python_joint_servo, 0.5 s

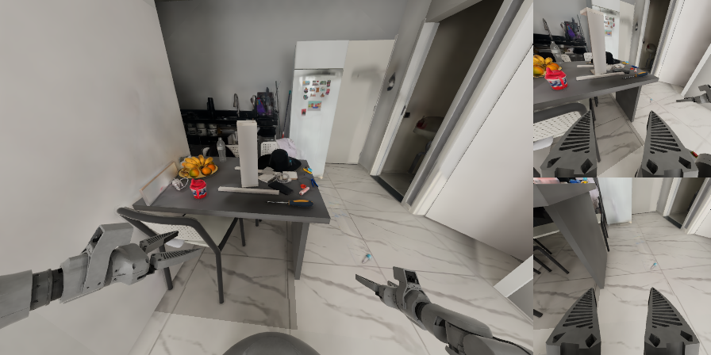R joints -88 -15 26 -124 28 -46 4, 412 -434 -167, 72 -7 -69, -16 -98 -7, 119. L joints 108 29 -57 -147 -47 38 -41, 373 278 117, 73 -52 -44, -56 -83 5, 119. Base. Camera 39 26 524, 89 -1 -46, 0 -100 0
right.servo_j([-1.532, -0.260, 0.462, -2.159, 0.496, -0.804, 0.075])
right.gripper.move(0.119)
left.servo_j([1.883, 0.514, -1.003, -2.562, -0.822, 0.661, -0.717])
left.gripper.move(0.119)
base.move(0.000, 0.000, 0.000)

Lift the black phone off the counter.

right.servo_j([-1.889, -0.489, 0.860, -2.523, 0.945, -0.661, 0.143])
